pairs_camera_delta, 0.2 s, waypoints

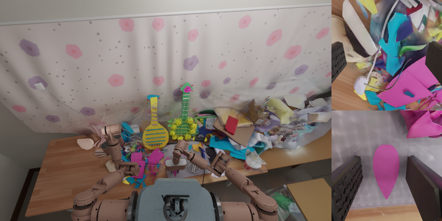R 71 478 1244, 0 64 77, 100 -6 5, 43. L -370 319 1220, 1 60 80, 75 -53 40, 82. Camera 1279, 0 -64 -77

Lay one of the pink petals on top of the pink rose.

R: position x=+0 y=+2 z=+3 rotation rx=+0.5 ry=-0.2 rz=+0.2 grip=-4 | L: rotation rx=-0.1 ry=+0.0 rz=+0.0
